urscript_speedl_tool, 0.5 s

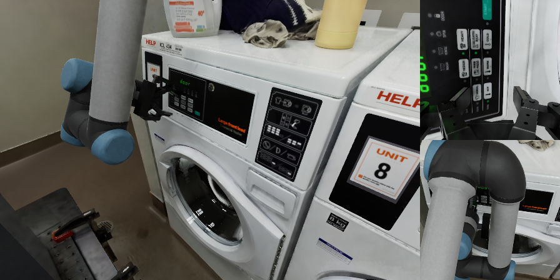R -135 310 652, 59 54 60, -38 84 -39, 55. Camera 140, -1 57 82, 100 3 0

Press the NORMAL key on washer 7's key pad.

speedl(in_tool([0.000, 0.027, -0.023, 0.00, 0.00, 0.00]), a=5)
rq_move(89)
